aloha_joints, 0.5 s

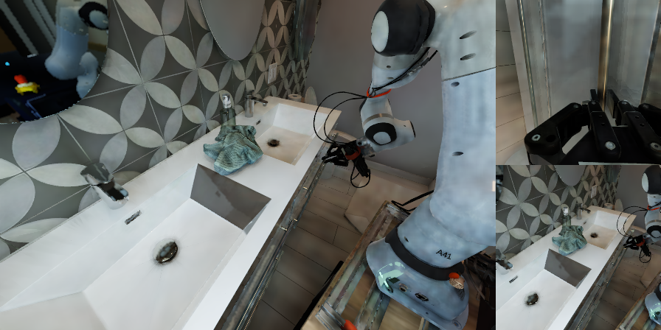R joints -12 33 -39 -138 103 121 -61, 394 -313 -111, 68 19 -71, 68 19 71, 18. Camera 124 445 446, 58 -50 -65, -66 -75 0
[-0.205, 0.574, -0.673, -2.402, 1.798, 2.112, -1.066, 0.21]

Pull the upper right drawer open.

[-0.236, 0.574, -0.692, -2.422, 1.772, 2.086, -1.097, 0.00]
